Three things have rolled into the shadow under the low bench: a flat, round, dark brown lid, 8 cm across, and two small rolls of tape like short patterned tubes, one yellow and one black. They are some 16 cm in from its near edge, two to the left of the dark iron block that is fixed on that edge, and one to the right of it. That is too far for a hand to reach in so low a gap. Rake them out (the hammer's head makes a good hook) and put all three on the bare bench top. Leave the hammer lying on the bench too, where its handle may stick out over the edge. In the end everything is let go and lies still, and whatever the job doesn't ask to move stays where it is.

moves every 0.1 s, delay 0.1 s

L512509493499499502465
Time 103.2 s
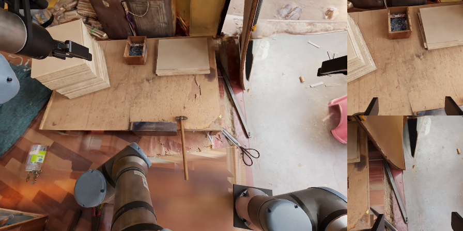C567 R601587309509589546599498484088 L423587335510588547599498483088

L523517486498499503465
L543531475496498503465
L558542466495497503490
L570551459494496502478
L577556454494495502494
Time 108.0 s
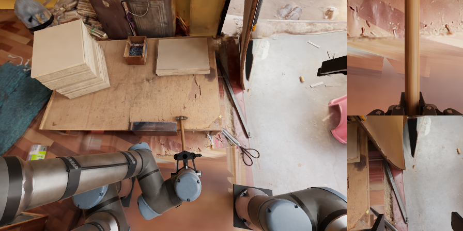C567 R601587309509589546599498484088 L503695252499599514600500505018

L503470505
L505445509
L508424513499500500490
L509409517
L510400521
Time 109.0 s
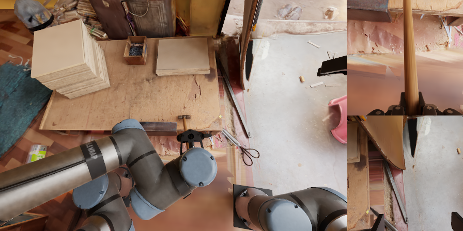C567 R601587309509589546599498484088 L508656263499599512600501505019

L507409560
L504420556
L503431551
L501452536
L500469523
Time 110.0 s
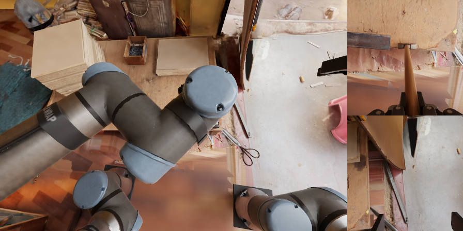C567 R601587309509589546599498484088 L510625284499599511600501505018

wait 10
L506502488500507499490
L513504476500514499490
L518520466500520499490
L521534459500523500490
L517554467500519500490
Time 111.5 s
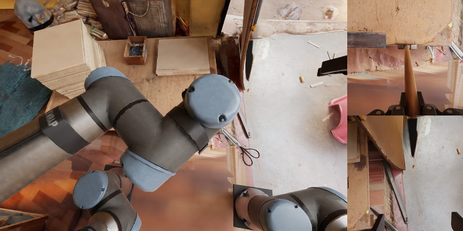C567 R601587309509589546599498484088 L513626280501599511600500496018

L512569476500513500490
L507579484499508500490
L503584489499504500490
L498574477
L494562464
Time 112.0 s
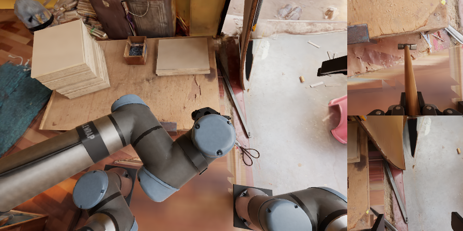C567 R601587309509589546599498484088 L516649272502599510598500482018

L490549443
L487541427
L485538417
L484538412
L482545412
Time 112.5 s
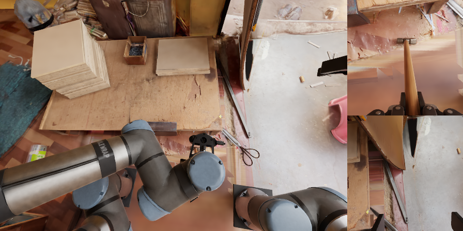C567 R601587309509589546599498484088 L514661256503599510598499482019

L483550414
L487554437501500500490
L491557459
L498560500504500500490
L504563533505500500490
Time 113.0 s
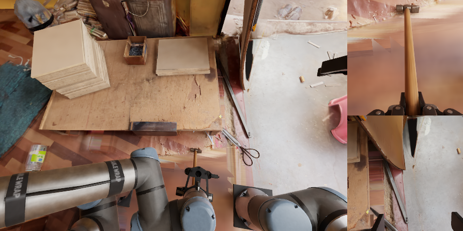C567 R601587309509589546599498484088 L510676234503599510598499482019

L509567559507500500490
L513570575507500499490
L516573577506500500490
L518575574505500500490
L518568569503500500490
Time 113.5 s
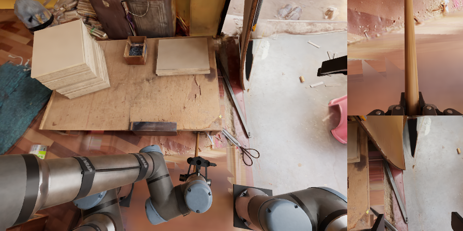C567 R601587309509589546599498484088 L514698252503598517598500482018

L518561566
L516549565
L514539565
L510530560500497500490
L506524555500494500490
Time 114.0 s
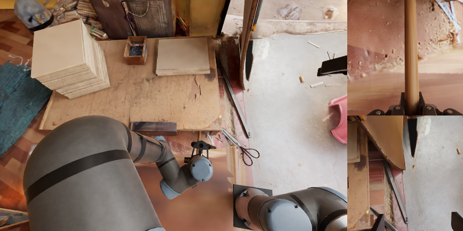C567 R601587309509589546599498484088 L519713270504598519598500482018

L498516534500488500490
L492511514499484500490
L485506482499486500490
L481503457498489500490
L477502436498494501490
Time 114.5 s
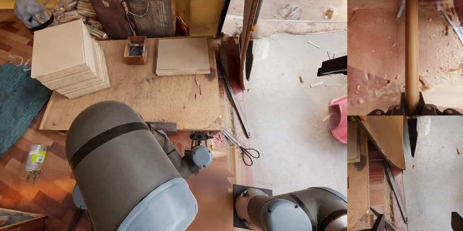C567 R601587309509589546599498484088 L518717278502598519600500493018

L476500424498497500490
L475499418
L475499415498499500490
L475499414
L474499414497500500490
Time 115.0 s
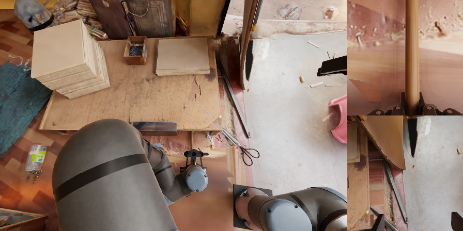C567 R601587309509589546599498484088 L511718256501599517600500497018

L476499420
L477499425
L483499446
L488500464
L493500480
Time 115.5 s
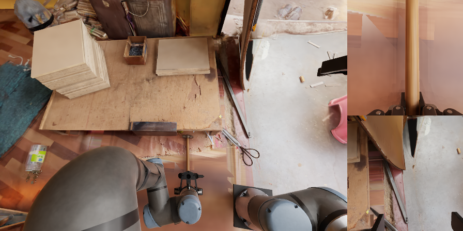C567 R601587309509589546599498484088 L505717233501599514600499497018

L496500490
L498500495
L499500498
hold
hold
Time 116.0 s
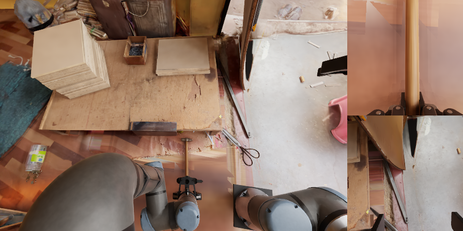C567 R601587309509589546599498484088 L503717229501599514600500497018

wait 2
L514500507500498500490
L527500514500496501490
L542500524500493500490
L551500531499491500490
L550501542500489500490
L546501551500488500490
